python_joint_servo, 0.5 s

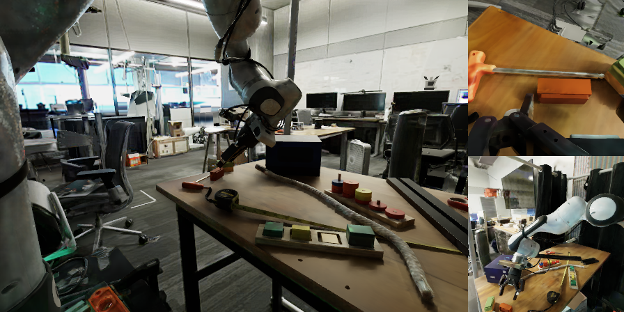R joints 6 40 16 -95 39 120 58, 566 355 55, -33 62 -72, 89 46 0, 80. Camera 62 -300 259, 63 75 -21, 76 -65 -2
arm.servo_j([0.106, 0.696, 0.271, -1.650, 0.674, 2.090, 1.009])
arm.gripper.move(0.080)

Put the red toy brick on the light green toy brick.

arm.servo_j([0.096, 0.670, 0.284, -1.706, 0.706, 2.122, 0.994])
